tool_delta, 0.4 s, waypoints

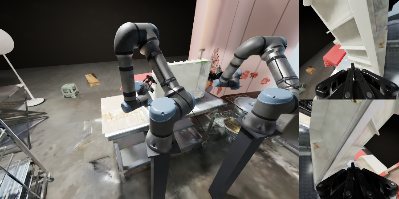R 595 473 1243, -82 34 46, 22 -56 80, 0. L 5 471 1003, 29 44 85, 75 45 -49, 0. Camera 671, 0 51 86, 100 0 0

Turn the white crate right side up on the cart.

R502500501500501499500 L502502501500501501499
